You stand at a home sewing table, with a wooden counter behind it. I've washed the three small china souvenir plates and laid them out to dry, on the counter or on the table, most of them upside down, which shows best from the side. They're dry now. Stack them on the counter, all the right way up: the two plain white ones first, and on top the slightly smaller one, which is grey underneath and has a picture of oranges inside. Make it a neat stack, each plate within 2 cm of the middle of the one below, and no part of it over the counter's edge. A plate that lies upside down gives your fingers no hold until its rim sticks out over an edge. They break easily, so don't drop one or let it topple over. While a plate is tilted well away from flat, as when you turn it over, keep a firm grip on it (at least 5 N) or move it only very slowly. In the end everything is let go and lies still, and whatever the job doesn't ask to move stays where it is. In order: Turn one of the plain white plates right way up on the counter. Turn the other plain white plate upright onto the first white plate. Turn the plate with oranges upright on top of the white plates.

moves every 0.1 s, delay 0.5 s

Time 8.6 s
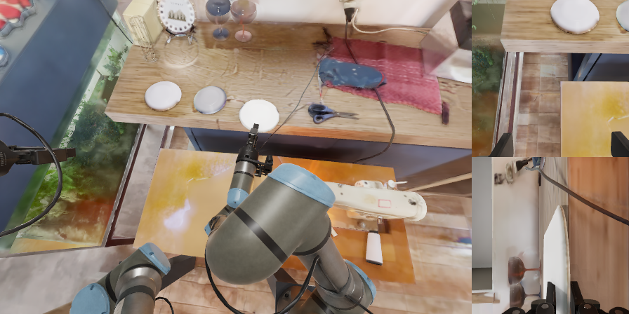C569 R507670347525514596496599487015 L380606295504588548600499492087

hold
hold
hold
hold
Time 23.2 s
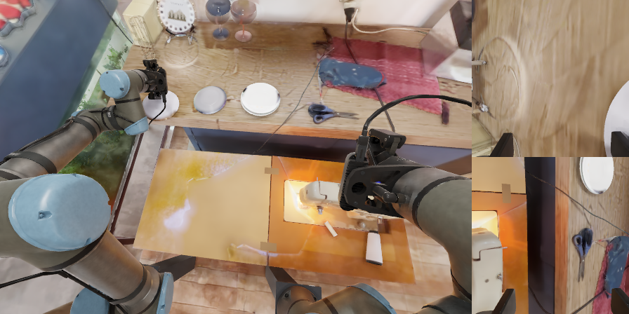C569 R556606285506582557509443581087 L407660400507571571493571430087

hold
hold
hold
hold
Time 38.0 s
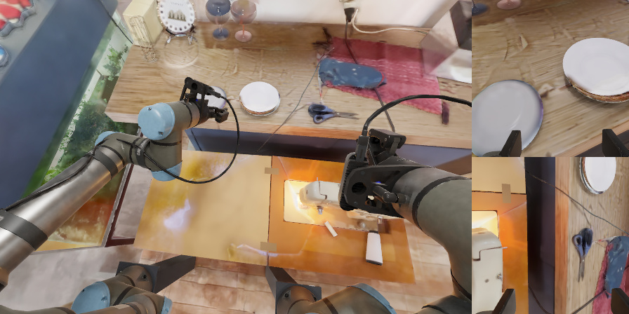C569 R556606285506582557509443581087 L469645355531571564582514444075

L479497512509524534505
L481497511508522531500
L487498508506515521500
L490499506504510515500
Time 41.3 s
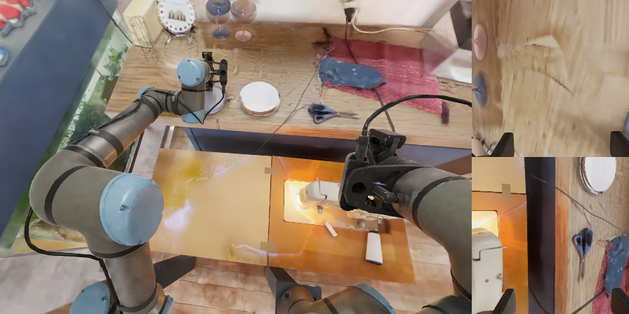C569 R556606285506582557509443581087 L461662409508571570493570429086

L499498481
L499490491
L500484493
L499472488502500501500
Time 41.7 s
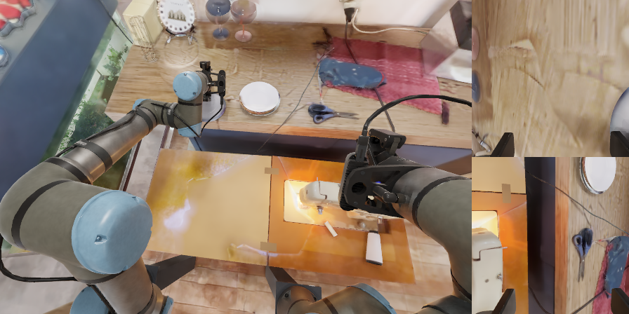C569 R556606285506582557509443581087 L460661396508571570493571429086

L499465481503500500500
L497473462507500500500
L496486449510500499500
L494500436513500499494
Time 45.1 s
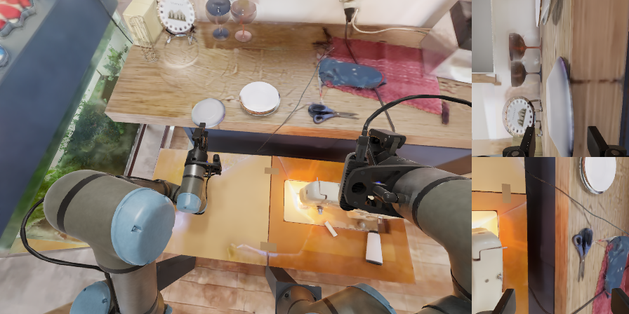C569 R556606285506582557509443581087 L455667348510513599499599487044

L500502500500500500478
L500502500500500500485
L499503500499500500485
L500503500499500500485
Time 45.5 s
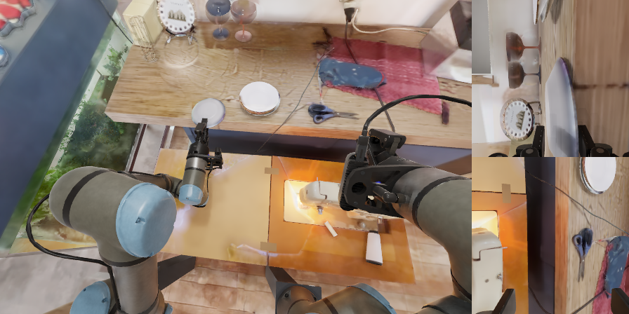C569 R556606285506582557509443581087 L456668353510514599499599486022

L500502500
hold
hold
hold
hold
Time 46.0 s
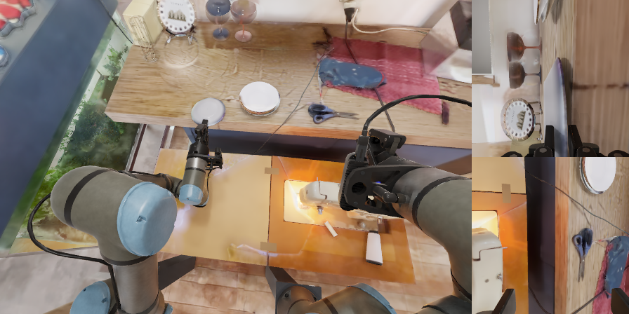C569 R556606285506582557509443581087 L456668353510514599499599486016

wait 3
L500495500
L500491500
L500478500
L500469499499500500490
L501458499498500498486
L502456499497500496488
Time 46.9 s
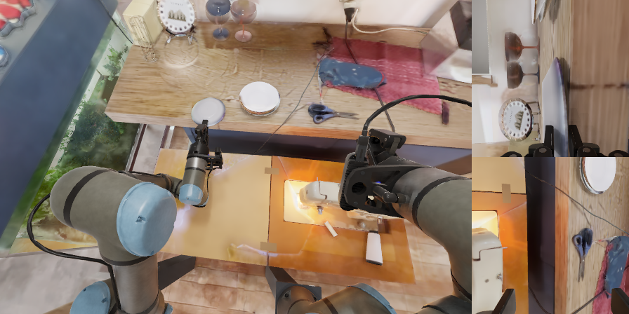C569 R556606285506582557509443581087 L456668353510514598499599486016

L505458500497499490491
L507463500496498486493
L511469500494497479495
L513471501493496474500
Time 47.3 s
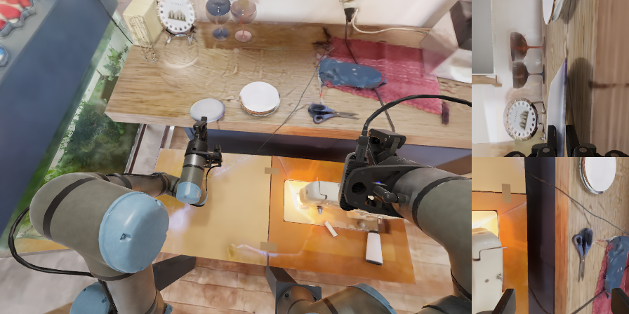C569 R556606285506582557509443581087 L456659353510516598499599484009

L517477501492495467500
L518481501492494464496
L519483500492494462496
L520483500491494462496
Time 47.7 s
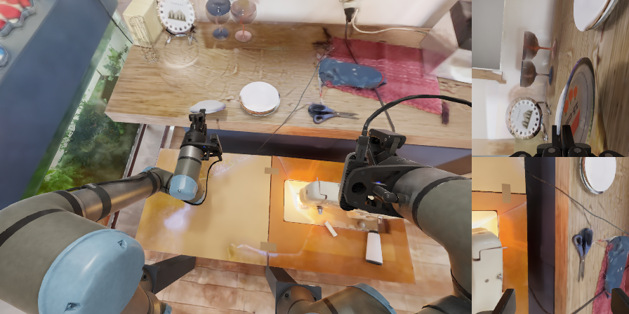C569 R556606285506582557509443581087 L458646353511520597515597479004

L520483501491494462496
L520483501491494462496
L520484501491494463496
L520484501491494462496
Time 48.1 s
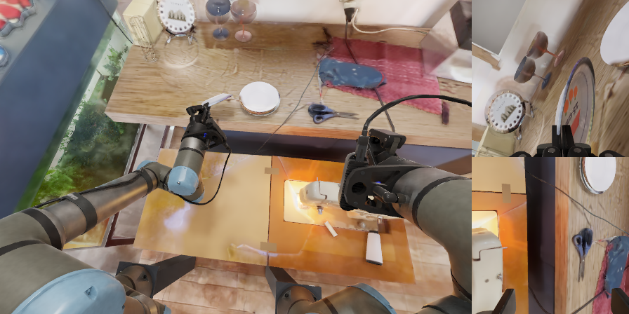C569 R556606285506582557509443581087 L464639353514526596555579471004

L520488501490493463496
L520491501490492463496
L520496500489491464496
L520499501488491464496
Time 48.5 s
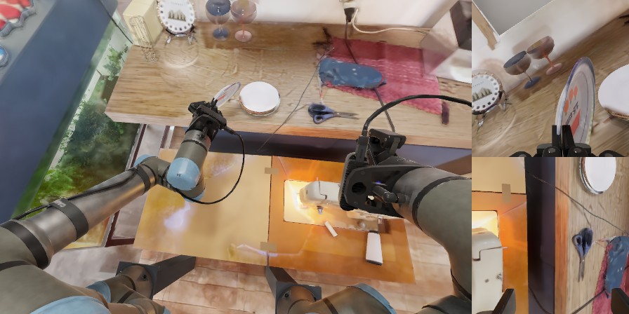C569 R556606285506582557509443581087 L472635353520529594586541469004

L520505501487490464496
L520509502486490464496
L520512501486490465496
L520512501485490465496
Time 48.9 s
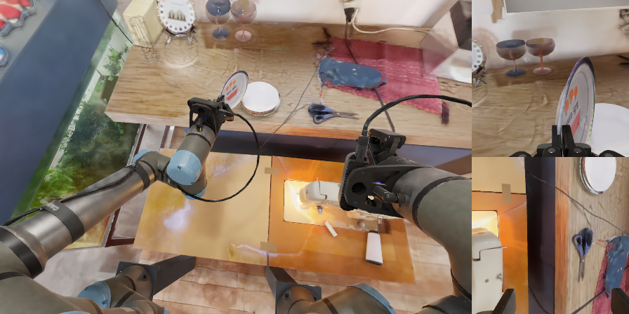C569 R556606285506582557509443581087 L479632353525532592597494476004

L521512501485490465496
L521511501485489465496
L521512502486490465496
L520512501485490465496
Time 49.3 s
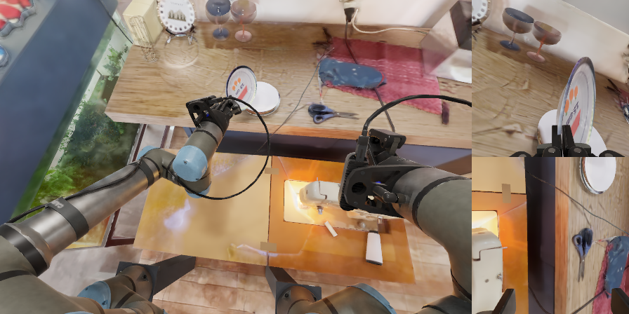C569 R556606285506582557509443581087 L486634353528536589586449493004

L518511502487491468496
L516508501488491472496
L512506501493494481496
L508503501495496487496
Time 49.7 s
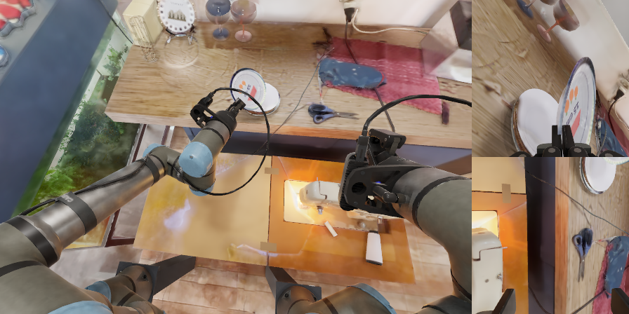C569 R556606285506582557509443581087 L494639353533539586555418516004

L503501501498499495496
hold
hold
hold
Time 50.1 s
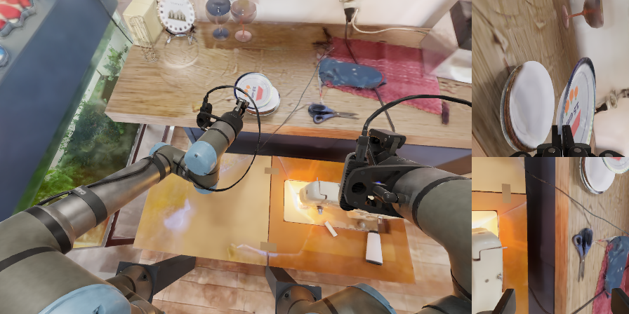C569 R556606285506582557509443581087 L500642353538539584521408534004

hold
hold
hold
hold
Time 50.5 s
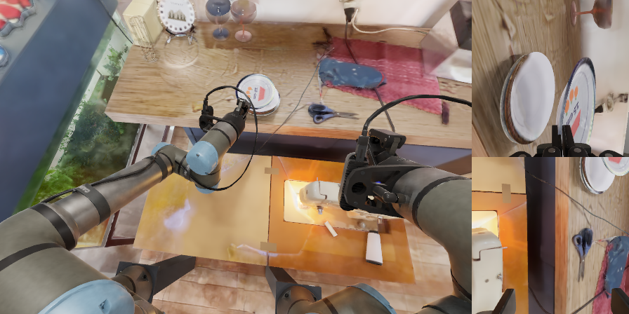C569 R556606285506582557509443581087 L500643353539540583517408536004

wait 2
L502503503
L503507506
L507518514497500501496
L510527520495500502496
L512532523495500502496
L511533522496500502496
L509529517496500502496
L507525513497500502496
L503519506
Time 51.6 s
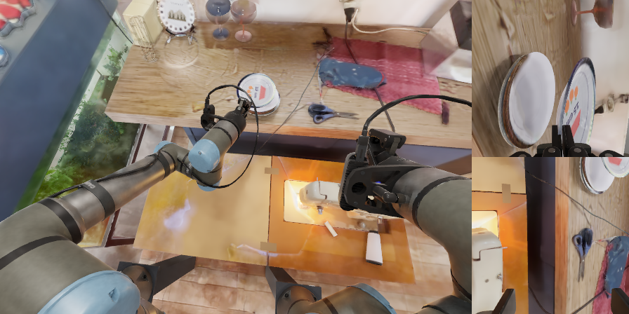C569 R556606285506582557509443581087 L502647358539541582517409538004

L502516503
L501509501
L500507500
L500503500
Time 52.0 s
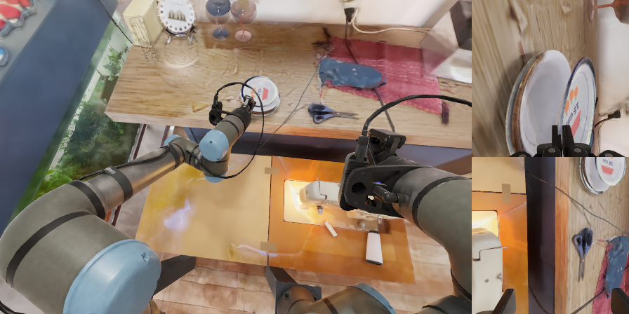C569 R556606285506582557509443581087 L506656364538546580519411541004

L500503499
L500503499
L500503499
L500503500
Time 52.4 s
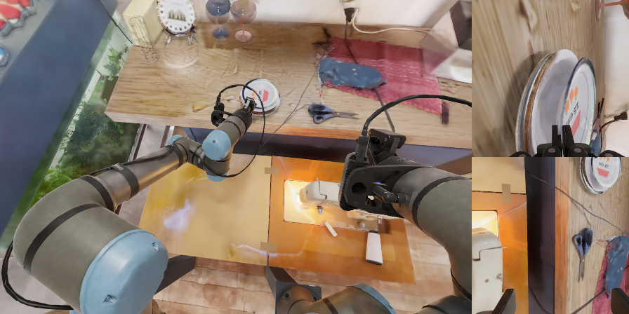C569 R556606285506582557509443581087 L506659365538546580520411542004

L500502500
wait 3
L500498499500500500516
L500496497500500500516
L496491489500500500516
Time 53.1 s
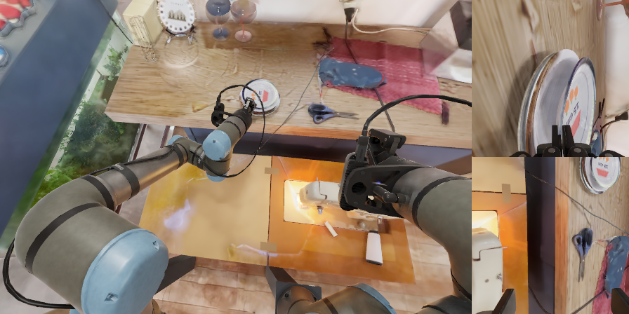C569 R556606285506582557509443581087 L506660365537546580520411542004

L492486481
L488483475
L488482475
L487481474500500499515
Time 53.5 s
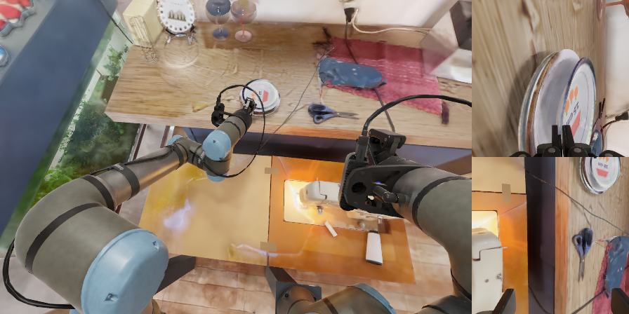C569 R556606285506582557509443581087 L506660365537546580520411542016

L487480472500500499515
L487480471500500500530
L486479471500500500518
L486479470500500500532
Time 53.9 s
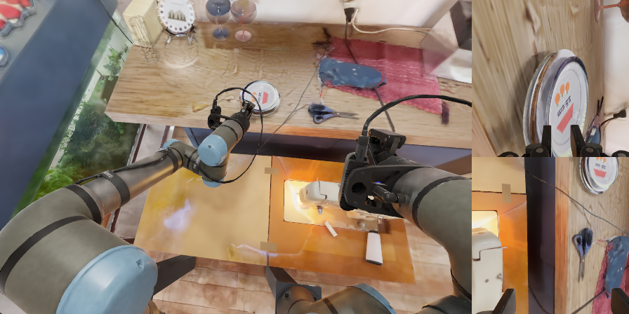C569 R556606285506582557509443581087 L503655357537547580520412542020

L486478470500500500519
L487480471500500500530
L487480473501500500517
L490486479500500500519
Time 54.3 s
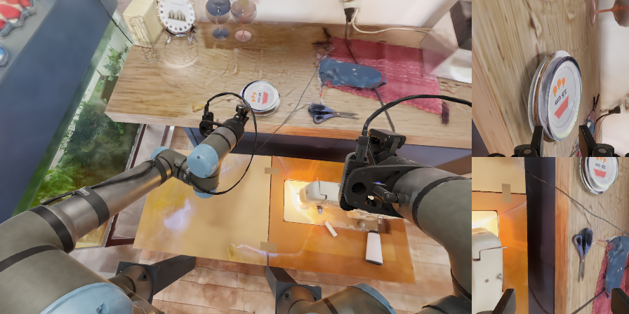C569 R556606285506582557509443581087 L498649347537547580520412542049

L494489486500500500506
L498495494500500500505
L499497497
hold
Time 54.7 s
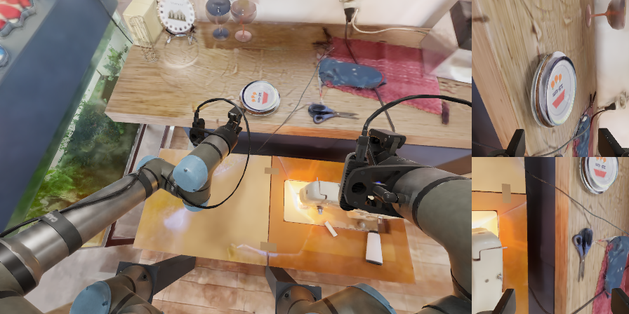C569 R556606285506582557509443581087 L493642337538547580520412542081

hold
hold
hold
hold
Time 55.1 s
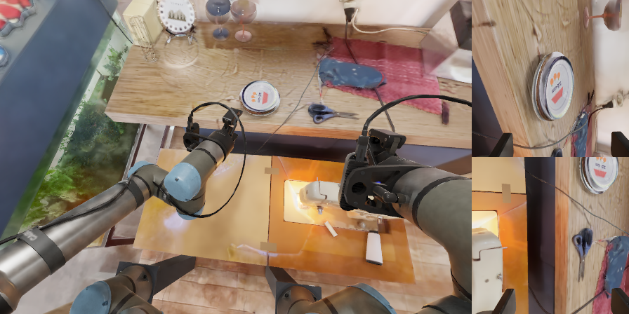C569 R556606285506582557509443581087 L492639333538546580520411542088

hold
hold
hold
hold
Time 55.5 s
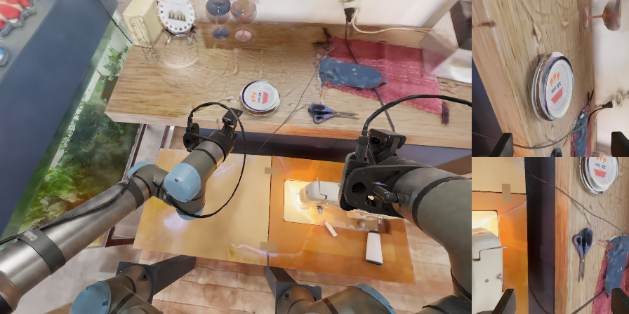C569 R556606285506582557509443581087 L492639333538546580520411542088

hold
hold
hold
hold
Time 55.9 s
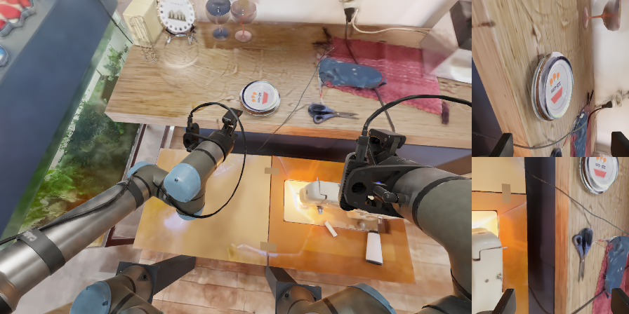C569 R556606285506582557509443581087 L492639333538546580520411542088

hold
hold
hold
hold
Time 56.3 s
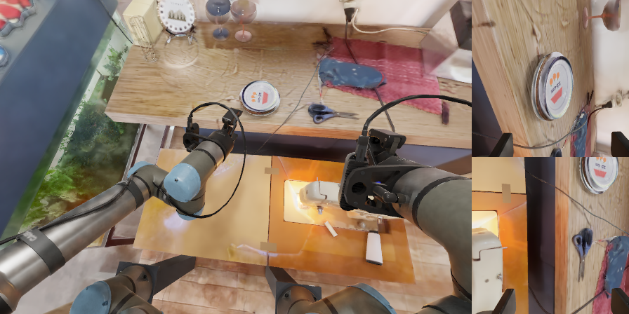C569 R556606285506582557509443581087 L492639333538546580520411542088

done
